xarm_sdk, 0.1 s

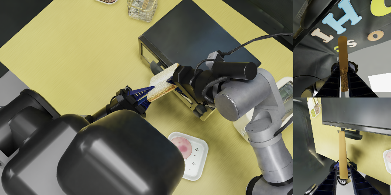R 337 61 316, 1 59 -81, 4 -81 -59, 30. L 304 101 258, 84 -30 46, -4 81 59, 15. Camera 75 -67 1178, 21 18 -96, 65 -76 0
right.set_servo_cartesian([337.4, 61.4, 315.6, -143.9, -2.1, 1.6])
right.set_gripper_position(249)
left.set_servo_cartesian([304.0, 101.5, 258.0, 52.3, 41.7, 43.2])
left.set_gripper_position(124)

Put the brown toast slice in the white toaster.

right.set_servo_cartesian([337.5, 61.5, 315.4, -143.9, -2.1, 1.6])
right.set_gripper_position(0)
left.set_servo_cartesian([304.0, 101.6, 258.0, 52.4, 41.7, 43.4])
left.set_gripper_position(0)
